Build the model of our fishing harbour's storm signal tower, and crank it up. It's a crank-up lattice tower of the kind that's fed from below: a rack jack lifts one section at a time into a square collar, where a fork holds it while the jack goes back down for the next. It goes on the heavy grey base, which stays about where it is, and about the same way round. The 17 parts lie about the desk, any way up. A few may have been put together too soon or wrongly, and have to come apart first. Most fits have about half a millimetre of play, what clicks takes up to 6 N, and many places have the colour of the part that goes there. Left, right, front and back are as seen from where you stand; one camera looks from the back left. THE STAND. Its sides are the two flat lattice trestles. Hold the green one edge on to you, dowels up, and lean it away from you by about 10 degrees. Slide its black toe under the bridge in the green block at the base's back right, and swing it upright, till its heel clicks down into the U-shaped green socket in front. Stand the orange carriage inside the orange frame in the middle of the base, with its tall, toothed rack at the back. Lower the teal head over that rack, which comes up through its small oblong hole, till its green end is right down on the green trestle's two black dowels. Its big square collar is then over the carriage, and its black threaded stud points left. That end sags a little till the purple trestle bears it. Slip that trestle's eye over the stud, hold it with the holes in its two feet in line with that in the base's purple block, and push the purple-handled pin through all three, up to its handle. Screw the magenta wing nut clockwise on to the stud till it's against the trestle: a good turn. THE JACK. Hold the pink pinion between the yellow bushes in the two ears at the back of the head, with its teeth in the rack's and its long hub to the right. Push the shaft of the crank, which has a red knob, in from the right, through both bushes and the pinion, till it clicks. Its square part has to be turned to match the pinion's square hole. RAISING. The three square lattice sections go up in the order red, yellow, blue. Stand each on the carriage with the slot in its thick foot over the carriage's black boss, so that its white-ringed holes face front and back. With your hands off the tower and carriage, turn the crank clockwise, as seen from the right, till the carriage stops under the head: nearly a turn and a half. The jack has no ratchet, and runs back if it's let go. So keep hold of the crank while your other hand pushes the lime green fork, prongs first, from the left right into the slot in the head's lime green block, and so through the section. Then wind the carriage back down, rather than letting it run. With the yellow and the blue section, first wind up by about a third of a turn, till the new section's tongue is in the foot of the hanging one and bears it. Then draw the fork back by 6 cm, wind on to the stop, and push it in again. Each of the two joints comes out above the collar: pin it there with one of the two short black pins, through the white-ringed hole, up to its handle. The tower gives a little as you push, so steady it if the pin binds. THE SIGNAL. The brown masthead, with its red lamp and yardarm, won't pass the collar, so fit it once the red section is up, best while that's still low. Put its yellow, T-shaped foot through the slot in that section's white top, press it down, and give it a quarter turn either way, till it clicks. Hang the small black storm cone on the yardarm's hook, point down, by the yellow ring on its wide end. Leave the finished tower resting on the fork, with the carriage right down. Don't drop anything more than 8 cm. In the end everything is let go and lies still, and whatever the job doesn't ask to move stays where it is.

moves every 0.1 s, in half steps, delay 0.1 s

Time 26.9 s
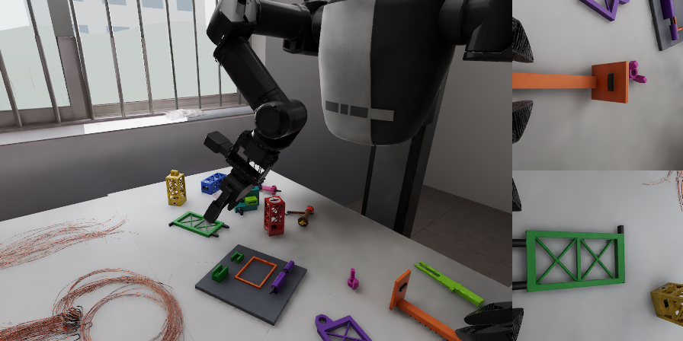C522 R475612426457587525550500587091e486488437 L590611342456571554578500563037e651496333

R494516505
R486530512
R480540520
R477542520e486544523
R482536519e484542524
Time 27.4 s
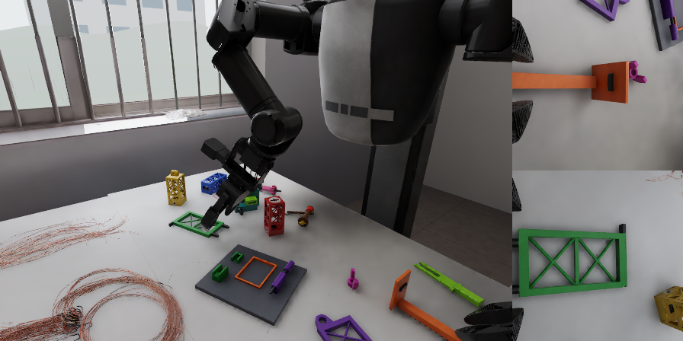C522 R473616427457587524549501587091e485490438 L590611342456571554578500563037e651496333

R492532518
R498518507502500499468
R497506505502500499468
R498502501500500500473
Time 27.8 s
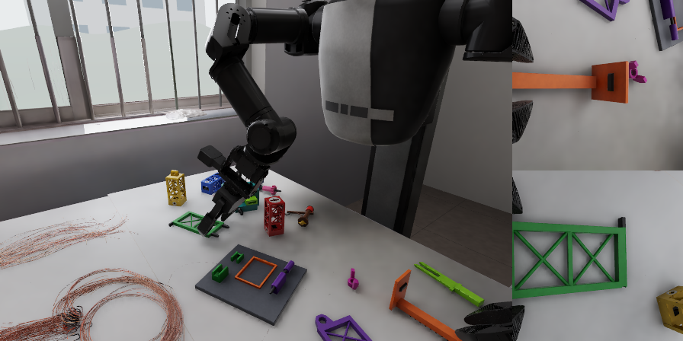C522 R470622429457587525550500587080e483496441 L590611342456571554578500563037e651496333

R498500501501500502486
R500500503501500502487
R501500502500500500487e495506507
Re494504508
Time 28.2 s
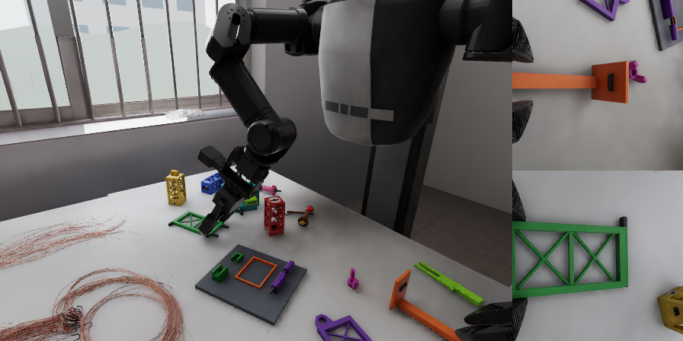C522 R470622429457587525550500587073e483496441 L590611342456571554578500563037e651496333

hold
hold
hold
hold
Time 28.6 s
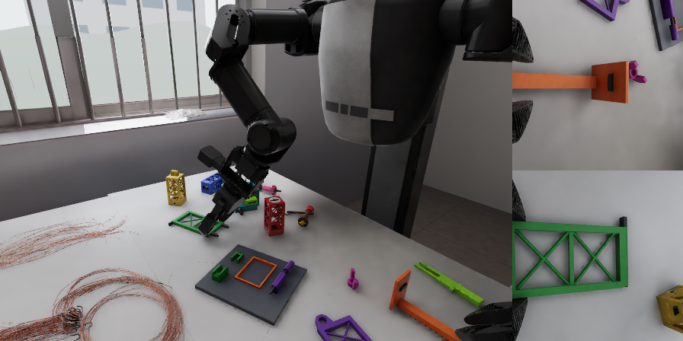C522 R470622430457587525550500587073e483497441 L590611342456571554578500563037e651496333

hold
hold
hold
R498484501
R498470501
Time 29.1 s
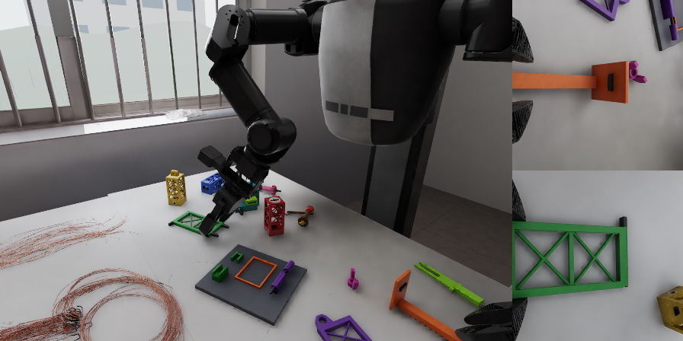C522 R470622430457587525550500587073e483496442 L590611342456571554578500563037e651496333

R499460493497502497490
R501460486495504491490
R510456462489510472490
R514450443483514459490e457424567
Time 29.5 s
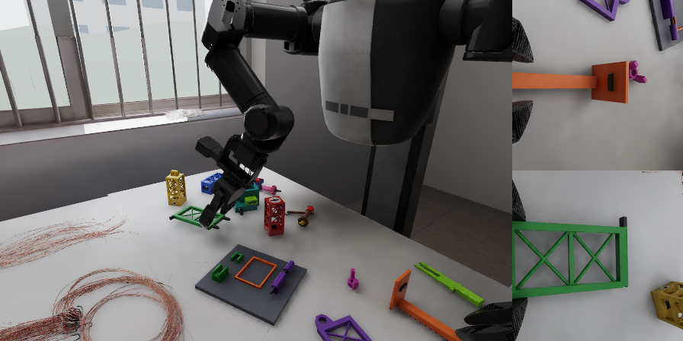C522 R473615428465590524552497585073e480489445 L590611342456571554578500563037e651496333

R507428417475516447490e454422593
R522422407470518436490
R507414401467514438490
R509418407468512435490
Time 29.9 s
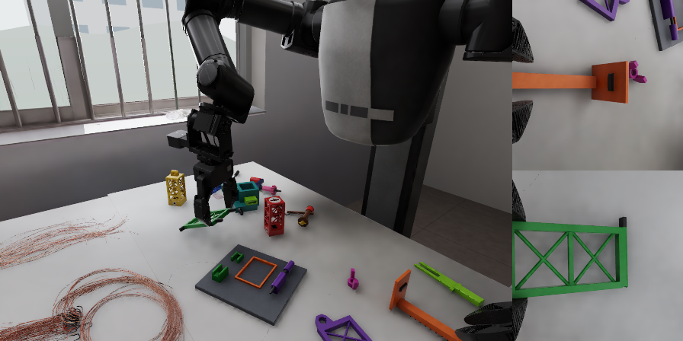C522 R479602412509599510557487581073e471477462 L590611342456571554578500563037e651496333

R511422419465510435490
R512428423462508435490
R514440434463506439490
R515452439463506442490
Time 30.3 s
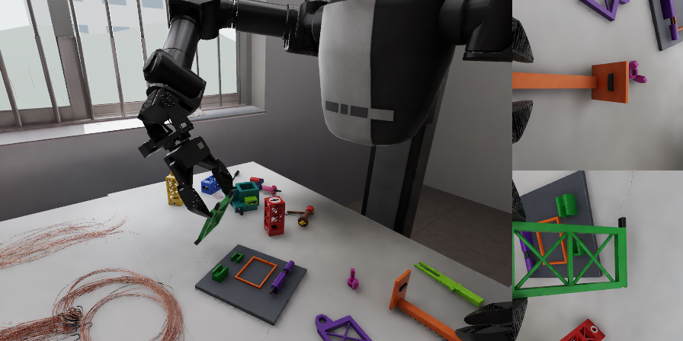C522 R484585395555582485552481583073e467484474 L590611342456571554578500563037e651496333

R516474451469506453490
R514496461474506461490
R516504473481504472490
R513514481489506481490e512544484
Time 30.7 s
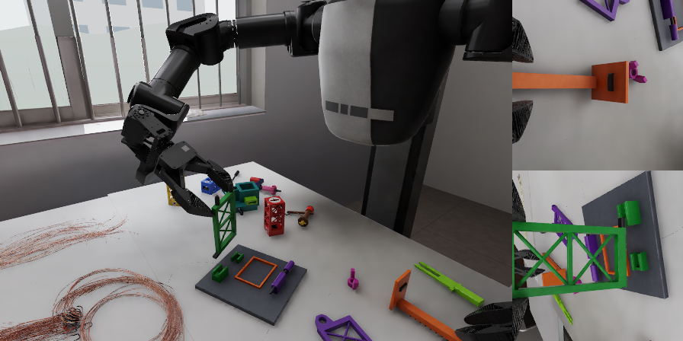C522 R488579386577555468548483586073e469499474 L590611342456571554578500563037e651496333

R505508490495504491490e506518489
R502506499
hold
hold
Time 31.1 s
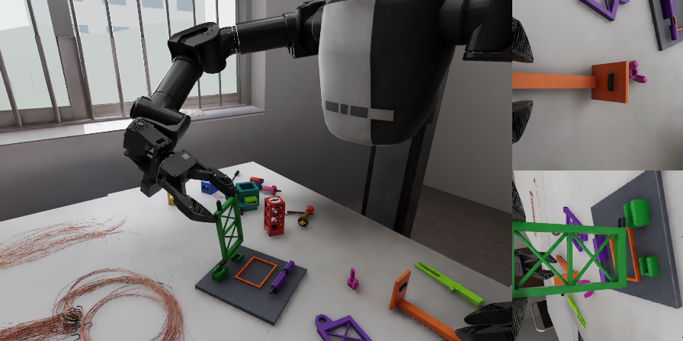C522 R489580384580549464549483585073e470504472 L590611342456571554578500563037e651496333

R497516500
R497530500
R503536503
R501532502500502500490
R500518500
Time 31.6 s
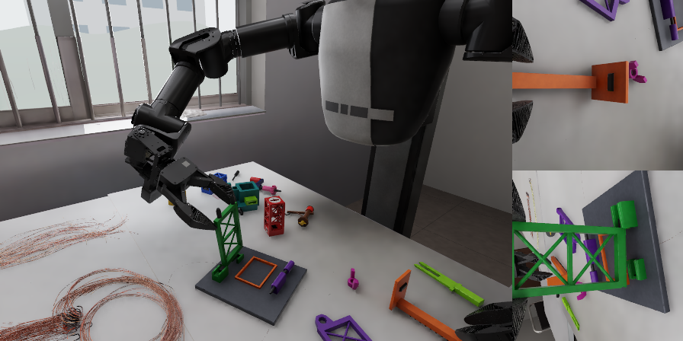C522 R489586384579549464549483585073e471507471 L590611342456571554578500563037e651496333

R502506499
hold
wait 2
R499500496
R496502493
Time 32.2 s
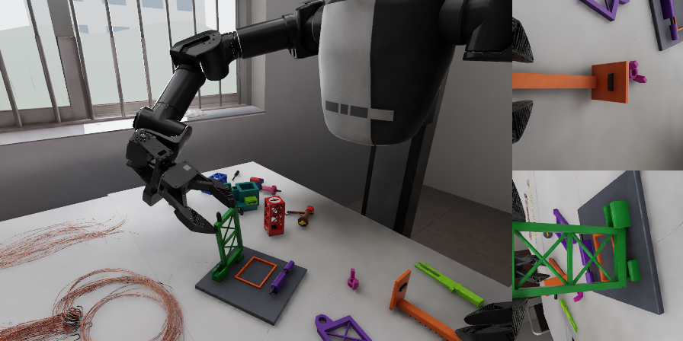C522 R489587384579549463550483585073e472509471 L590611342456571554578500563037e651496333

R495502491
R496502490
R496500490
R496500493498500501490
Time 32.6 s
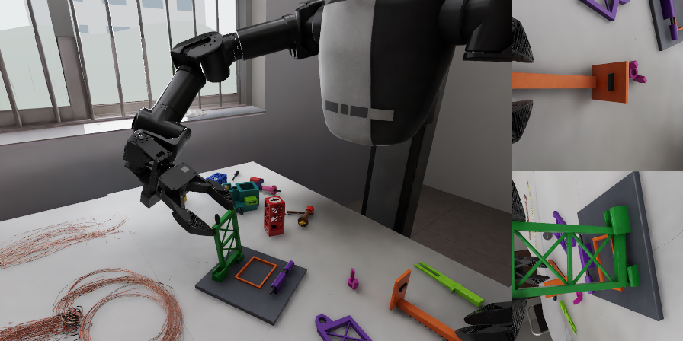C522 R488588383579549464550483585073e473510469 L590611342456571554578500563037e651496333

R498502494497500503490
R500502500493500504490
R503502503493500504490
R502504506493502504490
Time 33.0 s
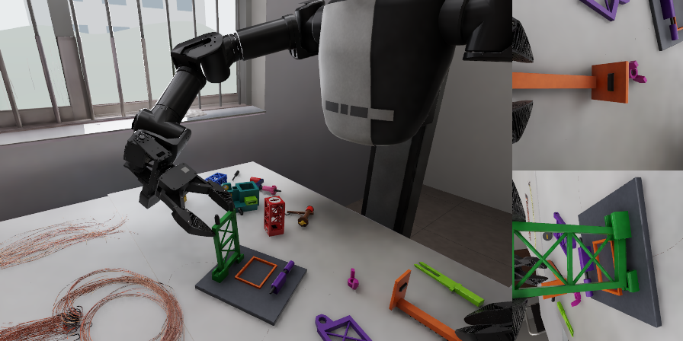C522 R488588383578550463550487586073e473510469 L590611342456571554578500563037e651496333

R502504506493502504490
R501502504494502502490
R501504504495500504490
R501506504495500504490
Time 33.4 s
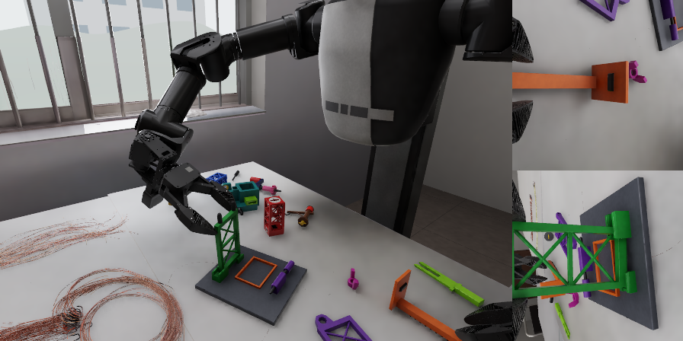C522 R489588384577550460550492586073e472510472 L590611342456571554578500563037e651496333

R500506506494502502490
R501508507493502504490
R501508504495502504490
R501508504495502504490
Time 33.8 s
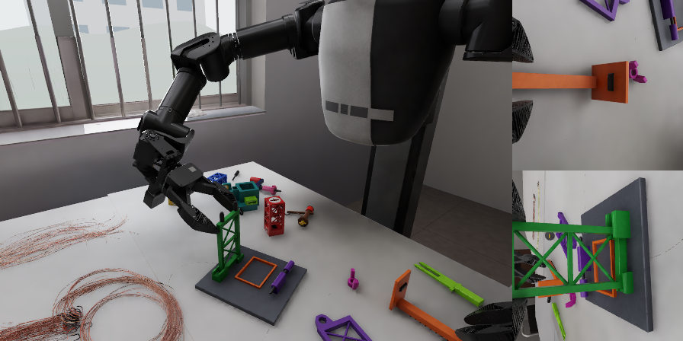C522 R490589385576550458550497587073e471510474 L590611342456571554578500563037e651496333

R500500500500500500490
R500500500500500500490
hold
hold
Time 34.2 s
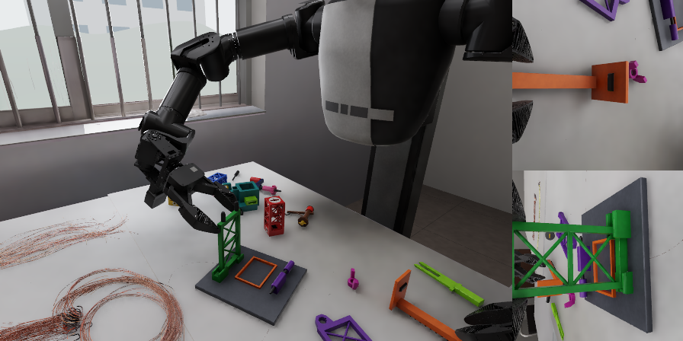C522 R490589385576550458550499587073e471510475 L590611342456571554578500563037e651496333

hold
hold
R500504503497502500490
R500506503
R500506503497502500490
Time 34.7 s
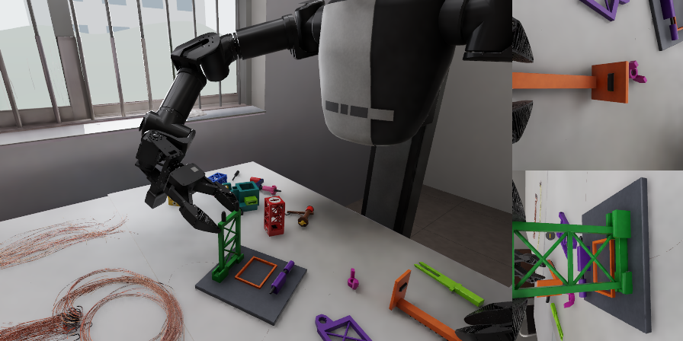C522 R490589386576549457550500587073e471510476 L590611342456571554578500563037e651496333

R498508504496502498490
R498512504494502500490
R498512504
R498510504
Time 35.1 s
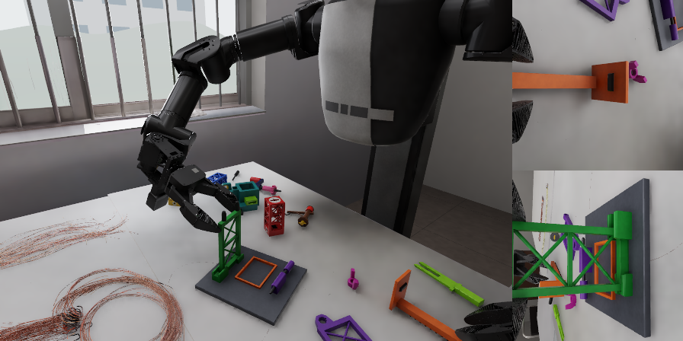C522 R490589386576547454550503586073e472512476 L590611342456571554578500563037e651496333

R497510505
R497510505
R497510505
R497510505
R497510505
R497510505
R497510505
R497506503501500502514
R500500500500500500514
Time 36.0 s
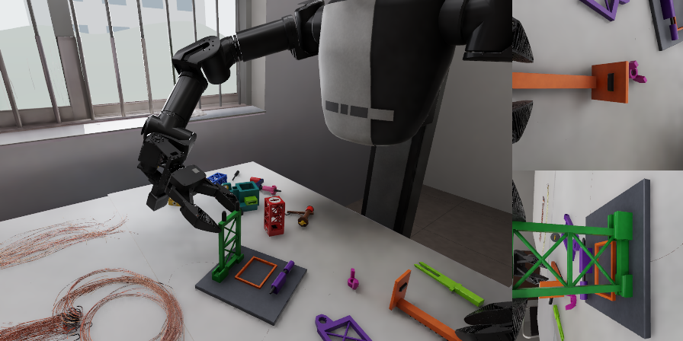C522 R491589386576547454550503586073e472512476 L590611342456571554578500563037e651496333

R500500500500500500511
R500498500500500500506
L491510511
L482522521501500502500
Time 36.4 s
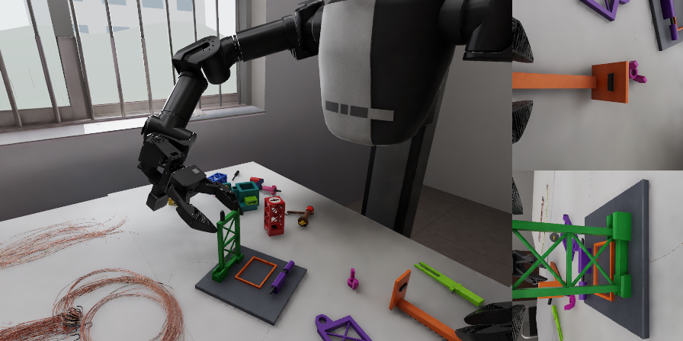C522 R490590386575547454550504586086e472512476 L590611342456571554578500563037e651496333

L479530531
L482534531
L485530526
L490524522
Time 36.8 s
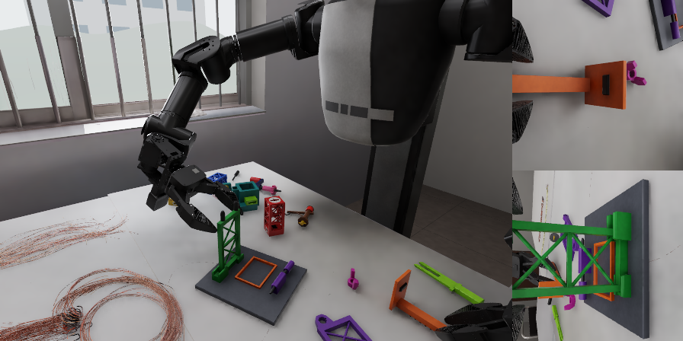C522 R490590386575547454550504586086e472512477 L585617347455571554578501563037e643497329

L496514511500500500470
L500506503500500500470
L500502497500500500479
L499500498500500500491
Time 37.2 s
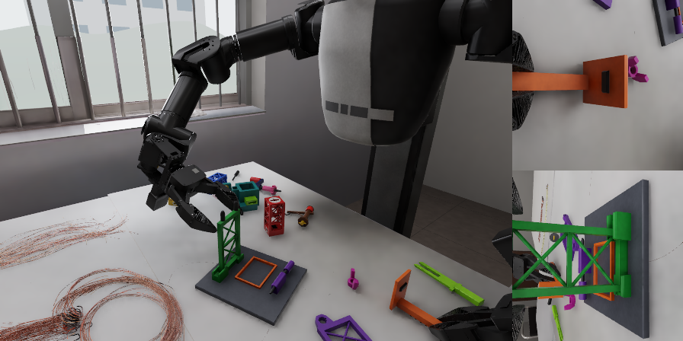C522 R490590386575547454550504586086e472512477 L584620349455571555578501563018e640499328

L499500498500500500491
L499500498500500500491
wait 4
R488492508 L500484500
R476484515 L500468500
R468480518499504498500 L493458501495502504490
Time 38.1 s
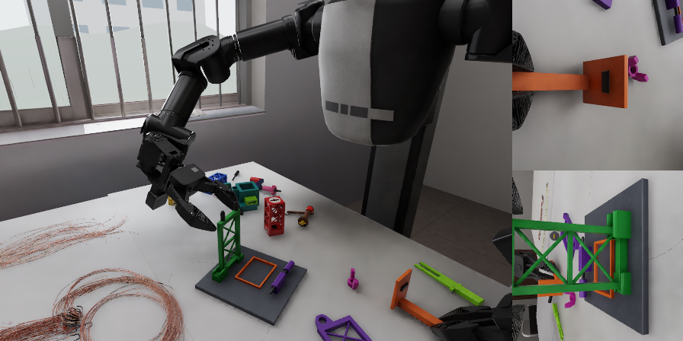C522 R490589387576547455550503587086e472512477 L584619349456571555578500562018e641498328

R468482515499506496500 L487458503492506507490
R479490521505522485496 L454452511479518513490
R490498525509540474500 L428448518466528519490
R497508545512552463500 L389436528459536526490
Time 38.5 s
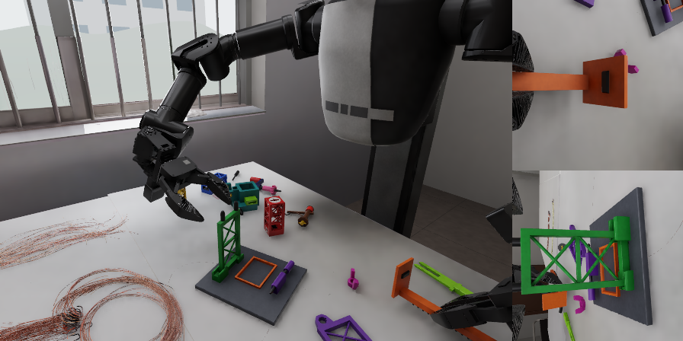C522 R483585390573542446560498580085e471510485 L581611350460576551584509553018e654495335

R501510555516560457500 L377436533453540525490
R504514565519564454500 L368438541449538523490
R505510567519564454500 L371446544446534518490
R508512567520562453500 L370450552447534512490
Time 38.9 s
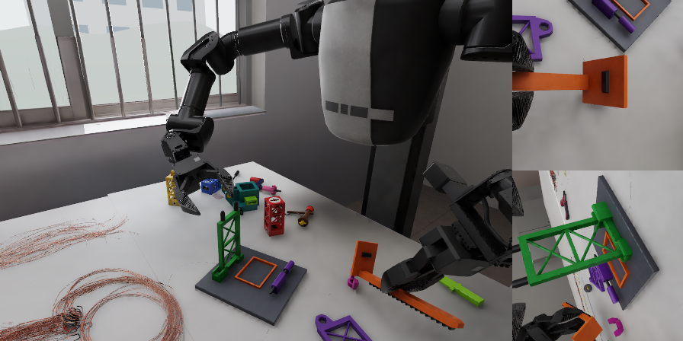C522 R481586400553530421584468544083e472507507 L559602355460586531591535522018e652494335

R508514567520562453500 L370454555444532509490
R510514569521564455500 L373458555441530506490
R511516570523562453500 L378462564443528502490
R512516569523562453500 L378464567439526497490e195494525
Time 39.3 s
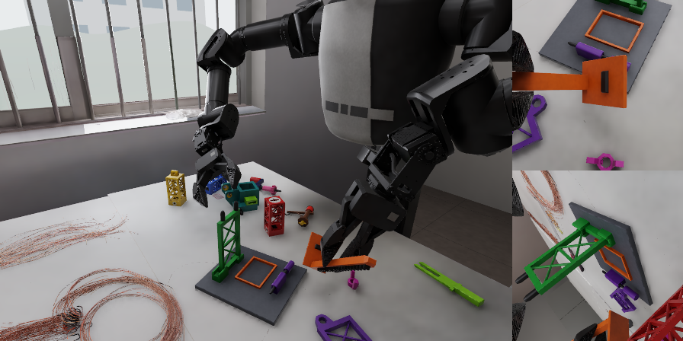C522 R480589414521531407578438496083e480502527 L533594360460592498591540488018e617489325

R511516570524562455500 L376466568436524497490
R512514572524562452500 L382484566435524493490
R511514570524562452500 L390502556434520491490
R512512572526560454500 L415518540443516489490
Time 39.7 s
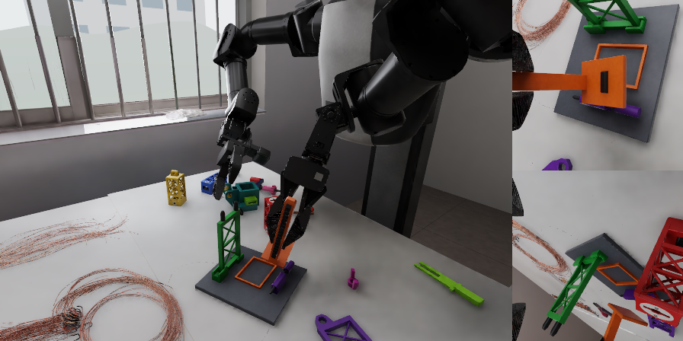C522 R480592428490546412542422454083e490496541 L510590370463585462590522461018e563489340

R515512572526560454500 L436524527454512490490
R515510572524560452500 L469532504465504491490
R518510572525558449500 L480526499472502492490e511588512
R516508573525556449500 L490516501488500495490
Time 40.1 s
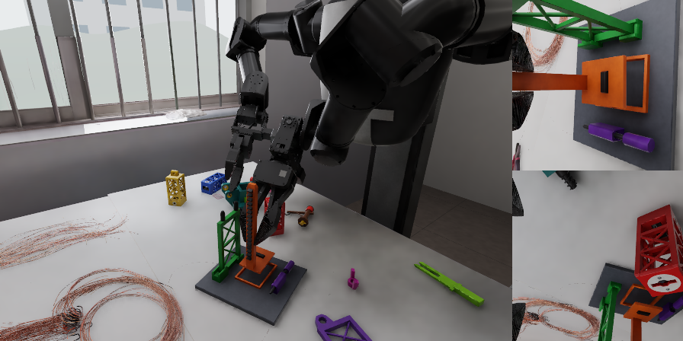C522 R482595442475566429495426433083e498491549 L499592375464573443587505451018e549500357

R515506569523556451500e548488530 L496504501
R518510572523556451500e546498526
R521512572522556449500
R519514571520552450500 Le509512492
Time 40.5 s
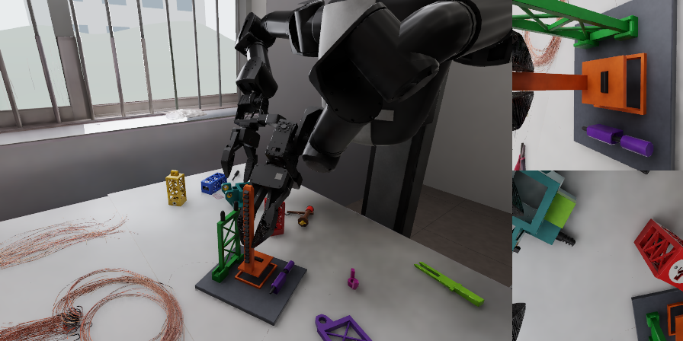C522 R486598459480586454441452435083e507488555 L498594375465571439587500451018e550505358

R517516568520550453500 Le511514491
R510516560517544461500
R507514550512536468500
R503512537510526478500
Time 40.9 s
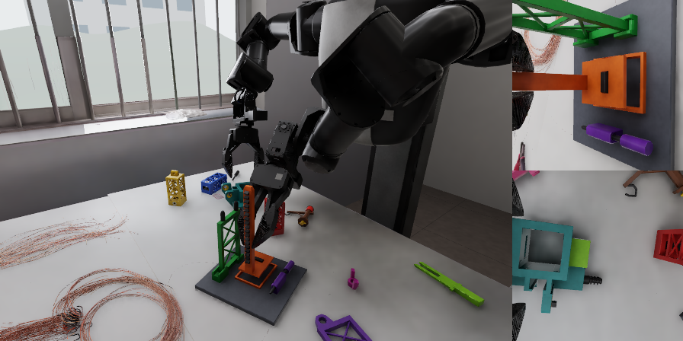C522 R492602474502596472409490461083e511489557 L498595375466571439587500451018e551506357

R500508527507518486500
R501504513503508492500
R498502507
hold
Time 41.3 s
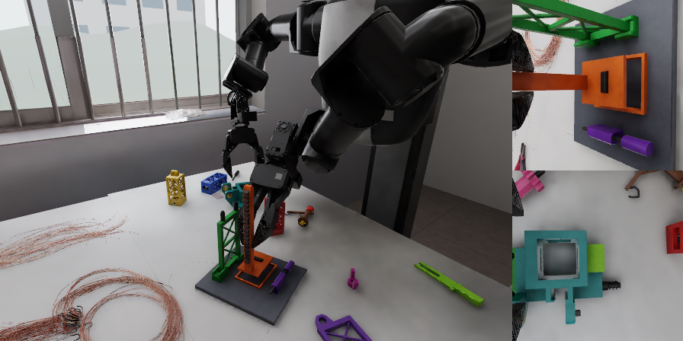C522 R493603479508597475404500471083e512490557 L498594375465571439587500451018e551507357

hold
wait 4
L500504500
L500508500501502502490
L501512502
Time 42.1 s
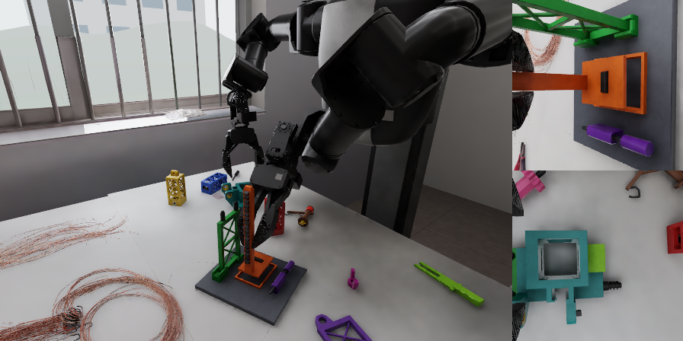C522 R493603479508597476404501471083e511490557 L498595375465571439587500451018e551507357

L504512502
L501510502502502499490
L498510501e512516492
L501512502e513520494
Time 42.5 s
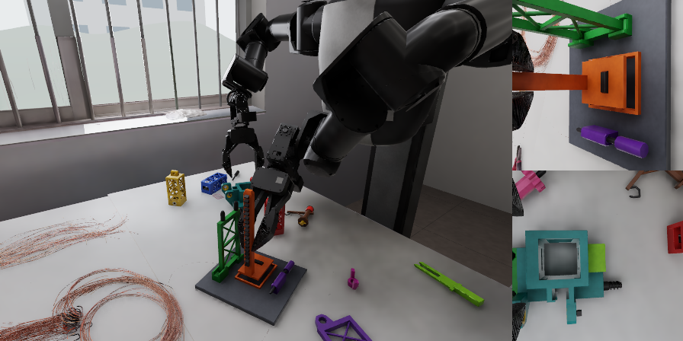C522 R493604479508597476404501471083e511490557 L498597375464571440586501449018e552509357

L503512500
L501510502
L500510500
L498510501
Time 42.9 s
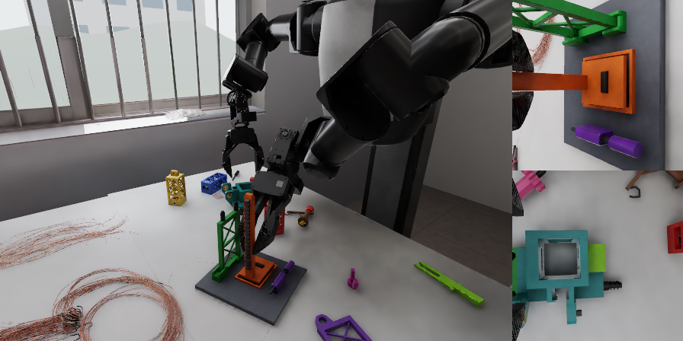C522 R493604479508597476404501471083e511490557 L498599375465572440586500450018e553511356

L498510501
L498506501e509514498
L500502503e507512496
hold
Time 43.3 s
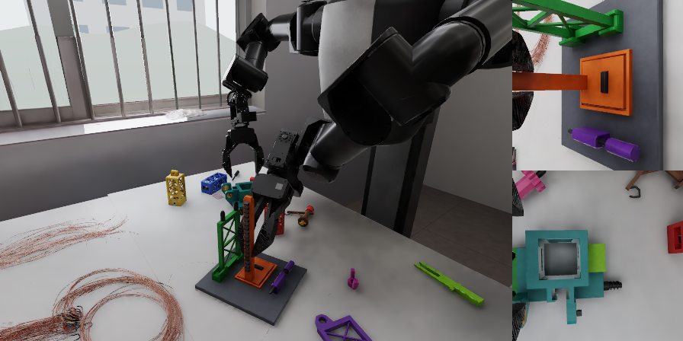C522 R493604479508597476404501471083e511490557 L498600375464571440586500449018e554513356

hold
hold
L501500502500500500514
L500498500500500500514
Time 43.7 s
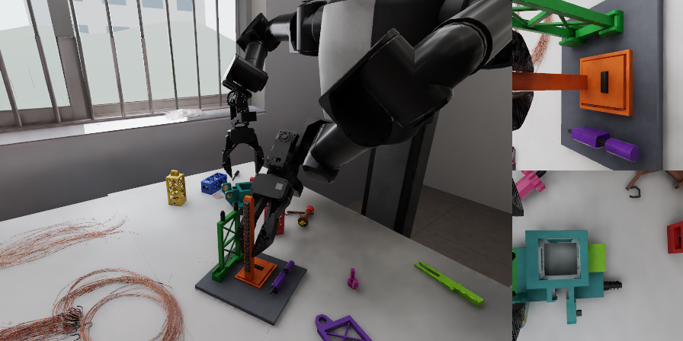C522 R493604479508597476404501471083e511490557 L498600375464571440586501449018e555513356

L500498500500500500511
L500498500500500500505
R502518496
R502536490498500501500 Le510512494
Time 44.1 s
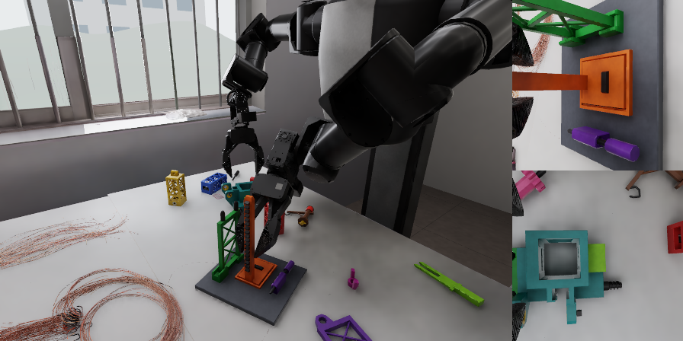C522 R492604479508597476404500471083e510490556 L498600375464571440586501449030e555514355

R506546489 Le510514494
R509548489
R508540491
R508532493
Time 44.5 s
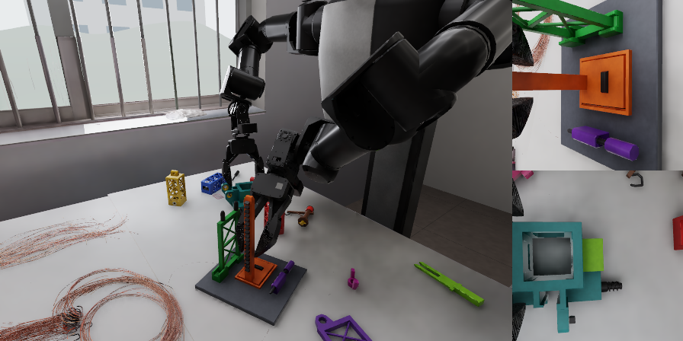C522 R493613476507597475404499471083e503492552 L498600375464572440586501449030e556515355

R504518499500498500467
R504506502500498500467
R503500500500500500473
R503500500500500500487
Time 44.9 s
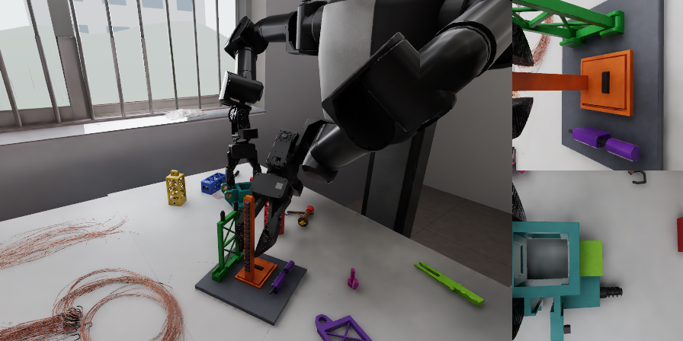C522 R493616475507597475405499470064e499493550 L498600375464571440586501449030e556515355

R503502500500500500486
R503502500500500500486
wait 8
R503484500 L506490510
R503468500 L511478519
R501458489500498500490 L512472529
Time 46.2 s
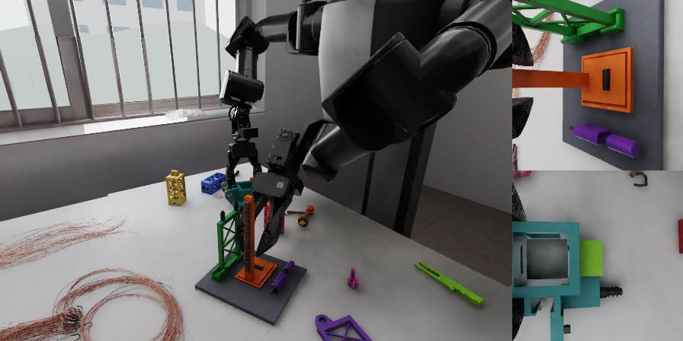C522 R493614476508597476405500470064e500492551 L499599376465571439587500450030e556514354

R497456481500494500490 L514470531504502502500
R495444451497482500490 L533472519521508500500
R491436428497472497490 L550472509536512498500
R490424400496464498490 L576462468545508500500
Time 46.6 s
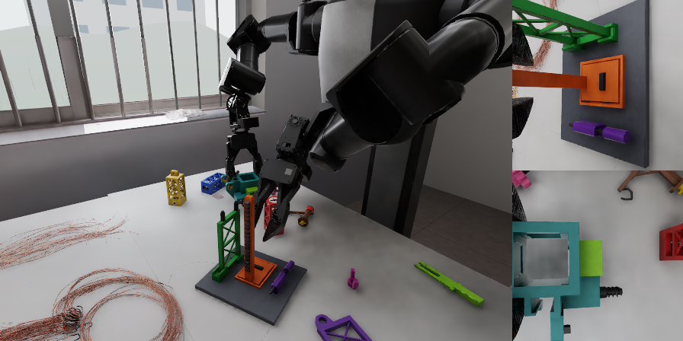C522 R494605471512597478407503462064e500491550 L504593381463577448585505447030e561510349

R487416391496464501490 L588452442551504503500
R492414382494464502490 L595448417548492509500
R492416382494464502490 L589446414544486514500
R495418382494466502490 L590454411549474516500
